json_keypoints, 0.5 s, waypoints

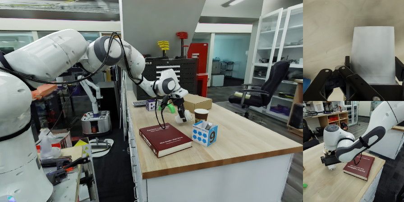R 771 295 47, 34 -10 -93, 55 83 11, 69. Camera 238 -474 439, 35 89 -28, 93 -37 -2
{"arm": {"points": [729.9, 307.9, 159.1, 746.8, 258.8, 42.2, 795.8, 331.9, 52.1]}}

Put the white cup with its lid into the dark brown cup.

{"arm": {"points": [686.8, 344.1, 152.4, 727.9, 269.1, 57.2, 777.9, 342.5, 62.5]}}
